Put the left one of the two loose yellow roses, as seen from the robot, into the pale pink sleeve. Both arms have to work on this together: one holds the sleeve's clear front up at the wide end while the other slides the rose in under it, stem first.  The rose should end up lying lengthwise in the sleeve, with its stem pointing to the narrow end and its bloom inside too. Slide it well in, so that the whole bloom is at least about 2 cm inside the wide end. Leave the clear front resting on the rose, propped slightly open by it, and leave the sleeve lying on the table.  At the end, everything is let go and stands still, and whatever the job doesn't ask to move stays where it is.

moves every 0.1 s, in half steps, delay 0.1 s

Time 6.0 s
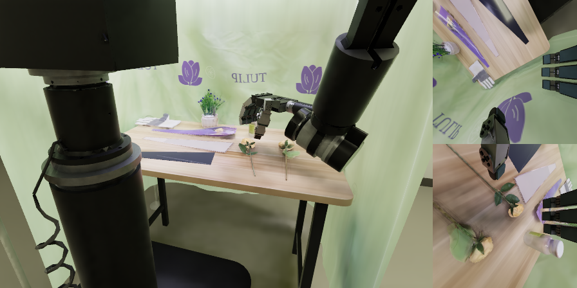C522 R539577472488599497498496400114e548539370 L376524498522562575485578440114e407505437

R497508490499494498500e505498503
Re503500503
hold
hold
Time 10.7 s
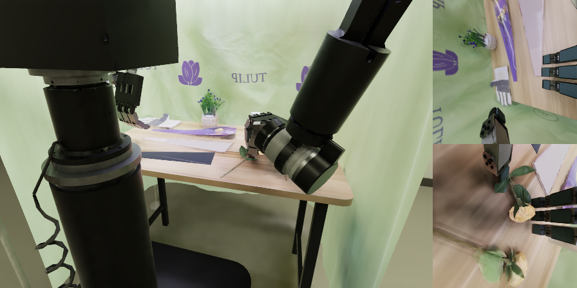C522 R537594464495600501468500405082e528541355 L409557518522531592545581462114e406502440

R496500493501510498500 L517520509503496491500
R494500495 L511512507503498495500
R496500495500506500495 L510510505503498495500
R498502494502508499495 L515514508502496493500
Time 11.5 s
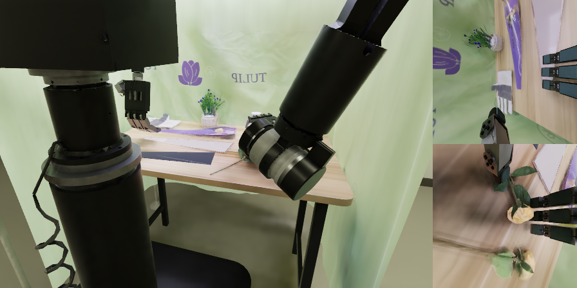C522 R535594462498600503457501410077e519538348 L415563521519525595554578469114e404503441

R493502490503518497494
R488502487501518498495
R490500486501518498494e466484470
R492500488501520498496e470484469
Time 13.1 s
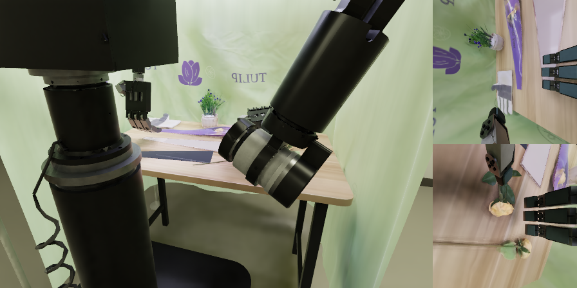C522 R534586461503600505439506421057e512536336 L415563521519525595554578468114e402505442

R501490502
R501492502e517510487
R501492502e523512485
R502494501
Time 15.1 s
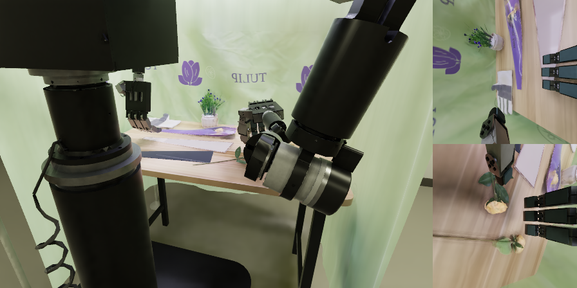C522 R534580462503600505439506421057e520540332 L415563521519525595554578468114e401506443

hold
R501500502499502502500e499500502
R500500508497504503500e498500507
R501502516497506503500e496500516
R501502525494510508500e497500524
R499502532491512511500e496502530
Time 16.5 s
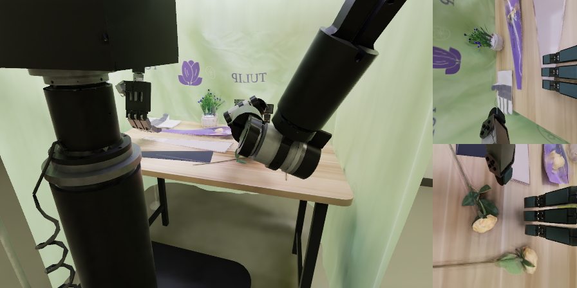C522 R528583478479595476424469444057e519538355 L415563521519525595554578468114e401506443

R465498508474508512500e498484555
R465496502474508510500e499484554
R468494497473508508500e499482552
R469490493473506508500e500480550
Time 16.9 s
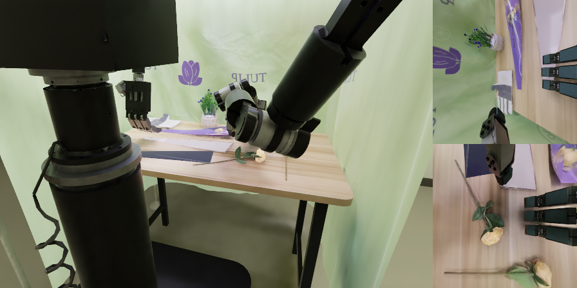C522 R521583478471586459423453456057e519535366 L415563521519525595554578468114e401506443

R471488488475504505500e501480546
R474486483476504505500e499482540
R478486483478504504500e500482535
R483488484482502501500e501484531
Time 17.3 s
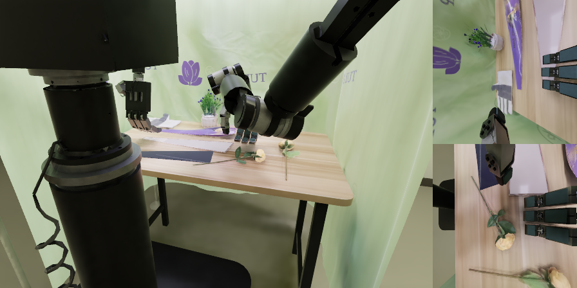C522 R515581475466576445424443468057e519531375 L415563521519525595554578468114e401506443

R487488485485502500500e501488523
R492490488490502501500e501490516
R496494493e500494508
R498498499e499498504
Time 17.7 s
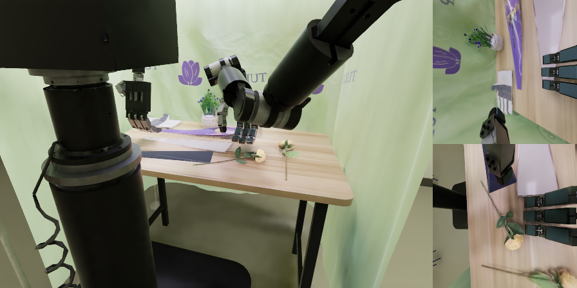C522 R513579472466572440424441473057e519529379 L415563521519525595554578468114e401506442

hold
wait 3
R496506501497500497500 L500508500
R494514502496500495500 L500516500
R494514502498500494500 L500518500
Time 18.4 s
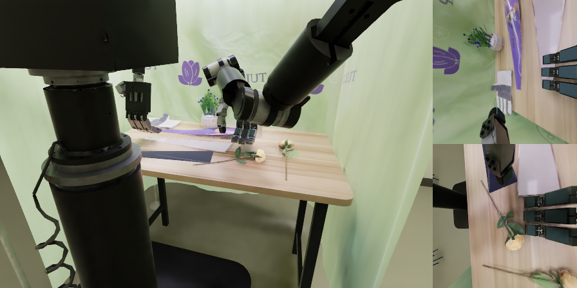C522 R513581472467571438423442474057e519528379 L415565521519525595554578468114e401507442

R494512502 L500516500
R494512502499500496500e511502507 L500514500
R496512501498500494500e511502509 L500512500
R499510502 L500512500
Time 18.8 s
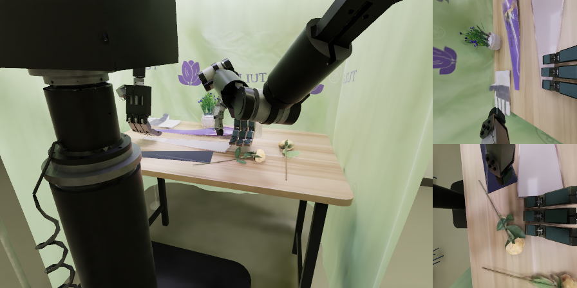C522 R511584473470572438421444474057e519528380 L415568521519525595554578468114e401508442

R499504502 L500508500
R498504501499500496500 L500504500
R496508501 L500504500
R499508502 L500504500
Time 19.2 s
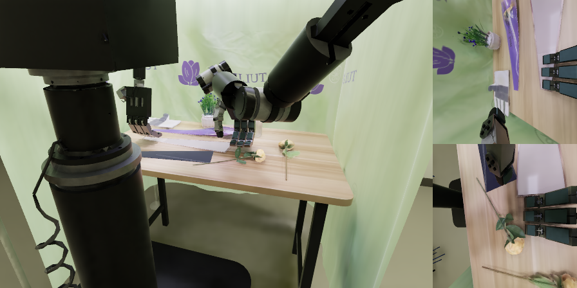C522 R511585473471572437420446475057e519528381 L415569521519525595554578468114e400508442

R499506502499500498500 L500504500
R498506501499500496500
R498506501 L500504500
R498504501e509500508
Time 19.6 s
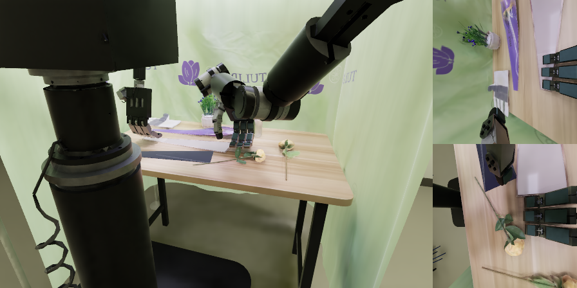C522 R510587473472572437419447475057e519528382 L415570521519525595554578468114e400508442

R498502501499500498500e511500507
R500502500 L500502500
R501504502 L500504500
R500504500 L500506500
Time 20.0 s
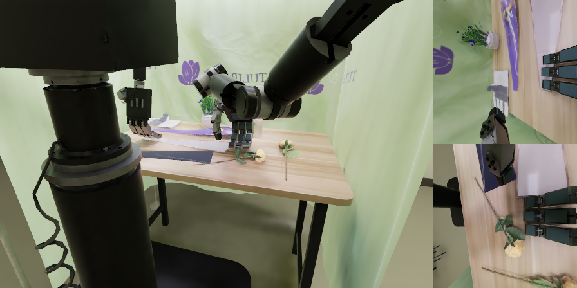C522 R509587473473572436419447475057e520528382 L415570521519525595554578468114e400509442

R500504500 L500506500
R500504500 L500506500
hold
R500504500
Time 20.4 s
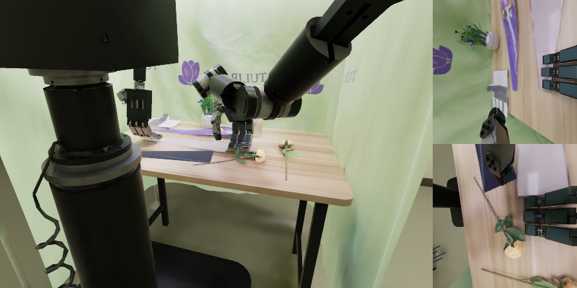C522 R509587473473572437419447474057e520528382 L415571521519525595554578468114e400509442

R500504500
R500504500
R500506500
hold
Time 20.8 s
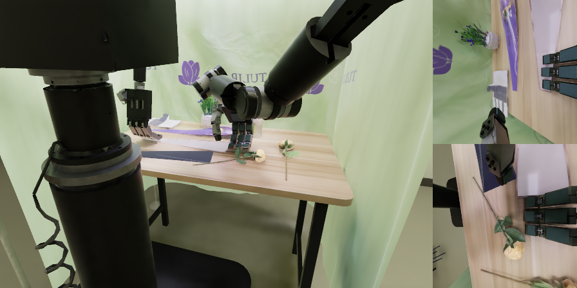C522 R509588474473572437419447474057e520528382 L415571521519525595554578468114e400509442

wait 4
R500502500 L500502500
R500504500 L500504500
hold
R500502500 L500504500
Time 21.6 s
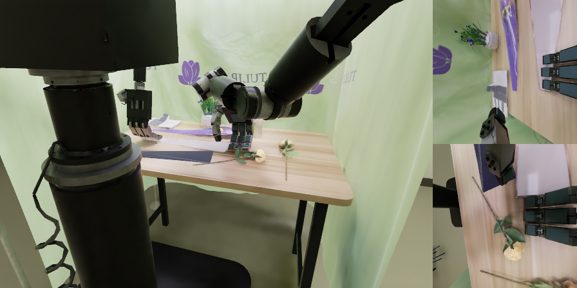C522 R509589473473572437419447475057e520528382 L415572521519525595554578468114e400509442

R501504502 L498504501
R500504500 L498504501
hold
hold
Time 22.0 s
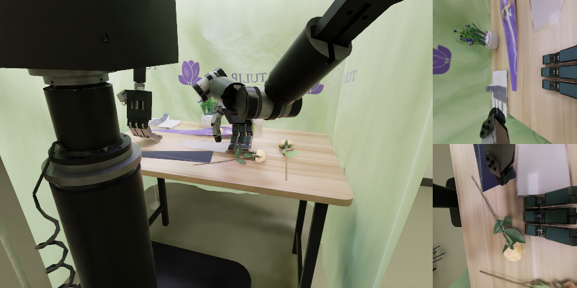C522 R509590473473572436419447475057e521528382 L415573521519525595554578468114e399509442

hold
hold
L502496499
L500494500
L500496500
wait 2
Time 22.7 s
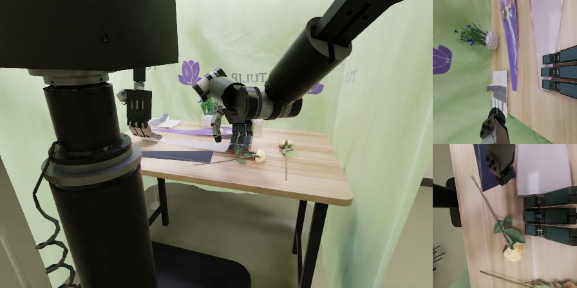C522 R509590473473572437419447475057e520528383 L415572521519525595555577468114e399509442

hold
R493500504
R485498506
R485498505
R487498504
R490492503
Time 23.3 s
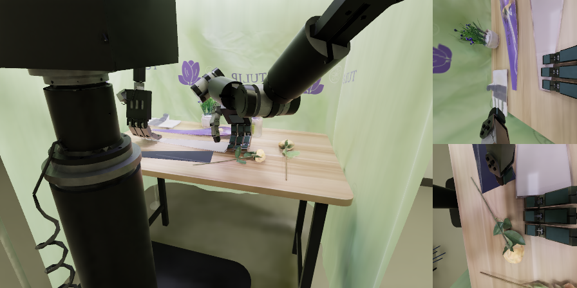C522 R508590474474572436418448475057e520527383 L414572522518525595554578469114e399509442

R494486500
R494490495512500497500
R494496493521498494500
R495500491525498501500
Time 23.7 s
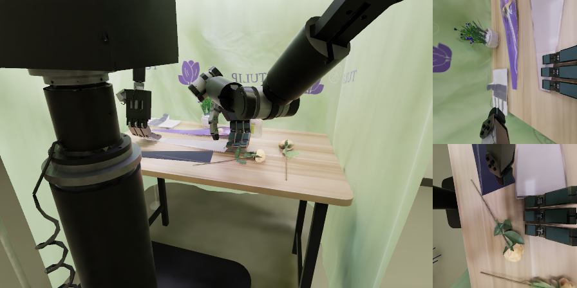C522 R506588474476578442417452470057e521530378 L414572522518525595554578469114e399509442

R499498490528498508500
R501500489528498508500e544548439
R499500490528500508500e546542443
R500500492528500508500
